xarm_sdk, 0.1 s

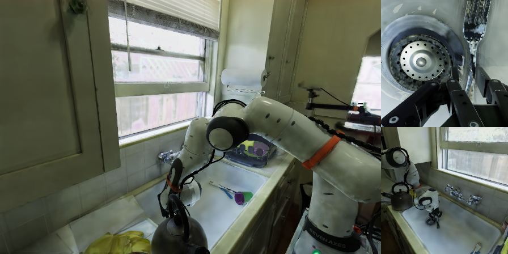R 573 56 -160, 5 -5 -100, 86 -50 7, 29. Camera 13 621 609, 64 -72 -28, -74 -67 3
arm.set_servo_cartesian([573.1, 55.5, -160.4, 176.1, 0.8, 60.0])
arm.set_gripper_position(280)

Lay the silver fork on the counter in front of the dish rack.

arm.set_servo_cartesian([580.6, 54.2, -171.6, 175.0, 0.1, 59.4])
arm.set_gripper_position(5)
